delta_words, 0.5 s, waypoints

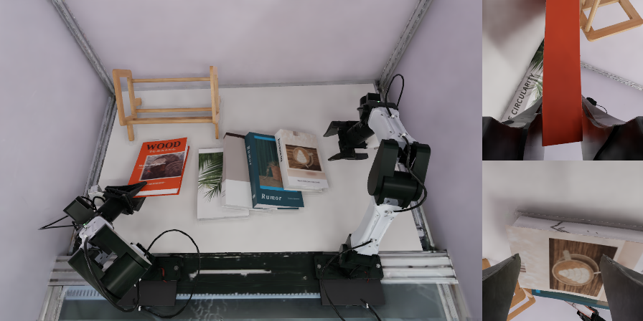R 279 875 523, -23 96 13, 8 16 -98, 81. L -355 857 371, 36 35 86, -5 -92 40, 26. Camera 965, -4 88 48, 100 4 0

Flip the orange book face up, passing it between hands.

R right 9 down 27 near 23 tipnear 10 tipright 1 L left 1 down 5 tipaway 2 cw 1 tipleft 1 close 14
